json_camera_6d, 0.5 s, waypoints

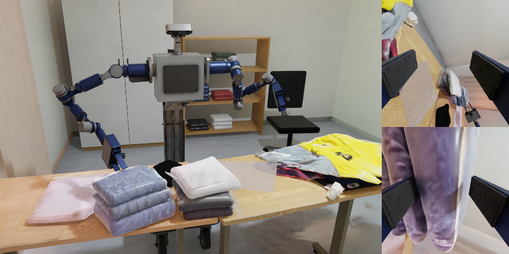R -316 206 1374, 55 67 -49, 30 -71 -64, 67. L 545 -103 1743, -2 62 -79, -35 -74 -58, 72. Camera 848, 0 -94 -34
{"right": {"position": [-0.316, 0.206, 1.374], "rotation": [0.780, -0.206, 0.591, 0.296, -0.712, -0.637], "gripper": 0.067}, "left": {"position": [0.545, -0.103, 1.743], "rotation": [0.937, -0.264, -0.227, -0.348, -0.740, -0.576], "gripper": 0.072}}

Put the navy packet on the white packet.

{"right": {"position": [-0.312, 0.212, 1.372], "rotation": [0.784, -0.205, 0.586, 0.299, -0.703, -0.645], "gripper": 0.030}, "left": {"position": [0.545, -0.103, 1.743], "rotation": [0.937, -0.264, -0.227, -0.348, -0.740, -0.576], "gripper": 0.073}}
